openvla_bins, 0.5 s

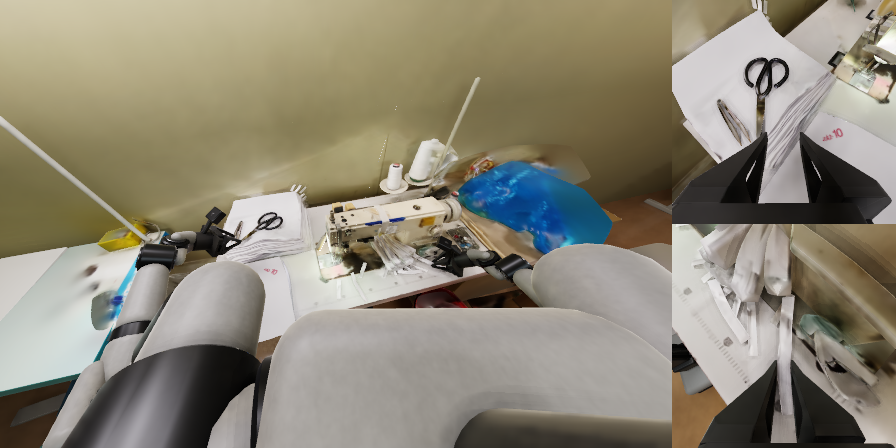R 387 157 737, -53 32 79, 48 -66 58, 16. L -361 55 668, 45 3 89, 79 45 -42, 39. Base. Camera 669, -2 -68 -74

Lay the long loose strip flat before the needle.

128 129 126 128 128 129 0 128 128 128 128 128 128 112 128 128 128
